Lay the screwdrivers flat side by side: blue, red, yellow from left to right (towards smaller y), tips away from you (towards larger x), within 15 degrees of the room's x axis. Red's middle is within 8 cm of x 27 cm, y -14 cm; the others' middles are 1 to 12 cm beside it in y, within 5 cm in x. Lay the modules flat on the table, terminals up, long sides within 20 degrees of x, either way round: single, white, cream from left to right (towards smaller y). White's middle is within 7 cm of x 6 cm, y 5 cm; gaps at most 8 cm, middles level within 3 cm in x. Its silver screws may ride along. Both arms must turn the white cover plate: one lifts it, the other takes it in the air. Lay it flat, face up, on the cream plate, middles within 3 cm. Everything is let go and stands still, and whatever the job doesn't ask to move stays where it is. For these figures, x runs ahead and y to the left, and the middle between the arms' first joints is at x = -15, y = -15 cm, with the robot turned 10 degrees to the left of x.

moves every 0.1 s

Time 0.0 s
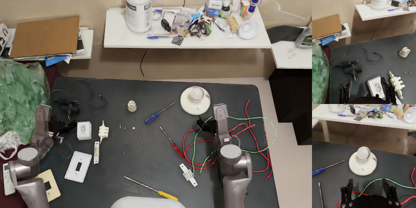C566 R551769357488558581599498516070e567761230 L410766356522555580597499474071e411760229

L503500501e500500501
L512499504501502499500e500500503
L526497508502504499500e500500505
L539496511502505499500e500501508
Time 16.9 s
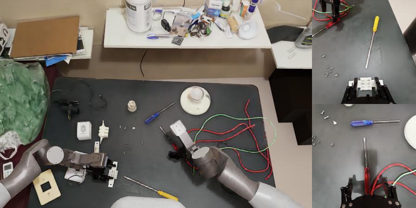C566 R521792330473587542584500554070e604735257 L456788305569572490485500401040e365704252

R498503505500499500460
R496502504500499500470
R496502504500500500489e501494510
R495503505e501492512
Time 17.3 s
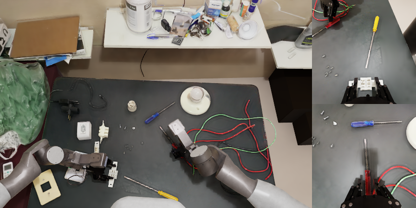C566 R520794332473587542584500554028e604735260 L456788305569572490485500401040e365704252

R498502506
R498501506500499500500
R495502505
R496502505
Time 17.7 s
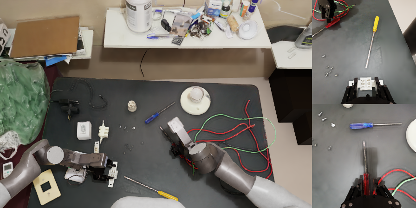C566 R519795334473587542584500555027e603734263 L456788305569572490485500401040e365704252

R495503504e500495508
R495503505e501493510
R498501505501499500500
R498502505
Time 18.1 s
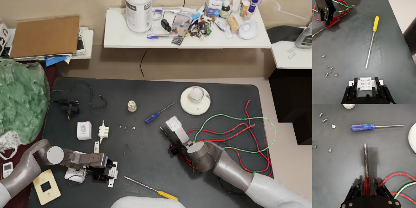C566 R518796336473587542583500555027e603732266 L456788305569572490485500401040e365704252

R497505504
R497505503
R497505501500499500500
R497506500e501496505
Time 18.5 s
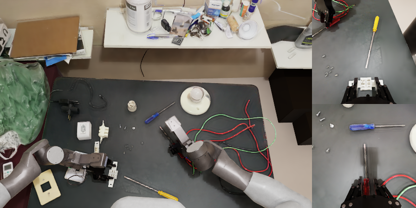C566 R517798337473587542583499556027e602733266 L456788305569572490485500401040e365704252

R497505500e501495505
R500505501
R500506501
R500504500
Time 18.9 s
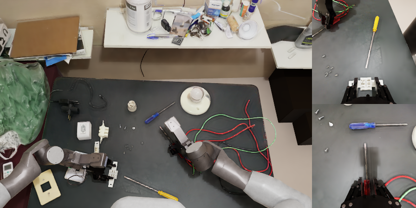C566 R517800337473587542583499556027e602732267 L456788305569572490485500401040e365704252

R499504499
R498505499
R498507499
R498506499
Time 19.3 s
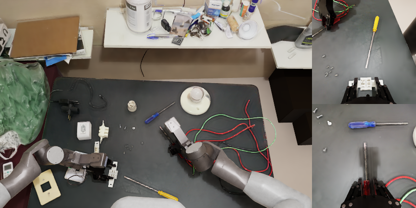C566 R517802338473586542583499556027e602732267 L456788305569572490485500401040e365704252

R500500500
R500500500
hold
hold
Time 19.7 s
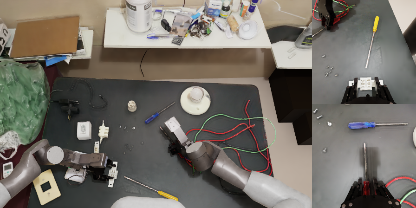C566 R517802338472586542583499556027e602732268 L456788305569572490485500401040e365704252

R500501500501500500473
R500501500501500500473
R499500499500500500485
R499500499500500500487
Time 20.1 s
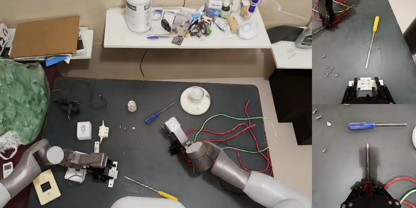C566 R517802338473586543583499556013e602732268 L456788305569572490485500401040e365704252

R499500499500500500487
R499500499500500500487
R498485499
R497470498499499501490
R498475503
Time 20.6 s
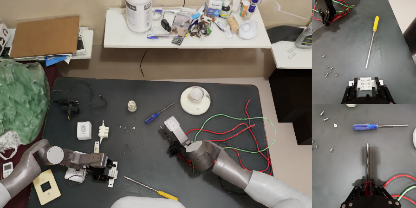C566 R516796336471587540582501557013e602731268 L456788305569572490485500401040e365704252

R501489506
R501498502
R501499502
R501498501
R501498501
R501499501
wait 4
R495499502500509502490
R489498503499517504490
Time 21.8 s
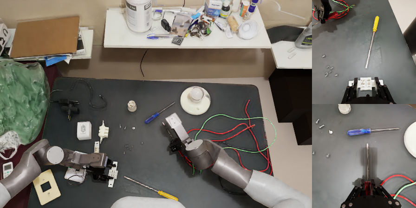C566 R517794338475586544587500548013e601733268 L456788305569572490485500401040e365704252

R482500499498518507490
R482500500498518507490
R484502500498518506490
R482502500498518506490
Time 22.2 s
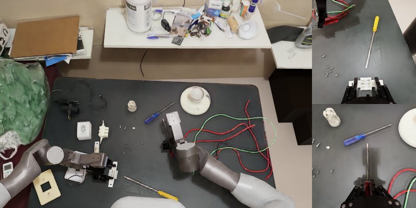C566 R511794339481585549597509523013e592741267 L456788305569572490485500401040e365704252

R484505499498518506490
R484507500498518507490
R488512499498513505490
R491516499498508503490
